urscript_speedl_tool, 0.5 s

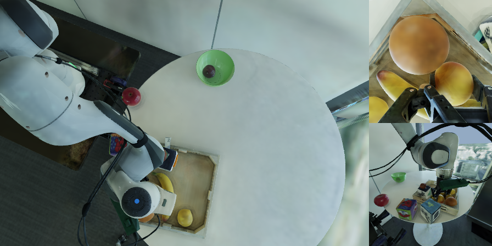R -116 941 -62, -2 100 0, -46 -1 89, 55. Camera 977, 0 98 21, 100 0 0

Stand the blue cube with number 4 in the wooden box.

speedl(in_tool([0.001, 0.002, 0.000, 0.01, -0.01, 0.00]), a=5)
rq_move(60)
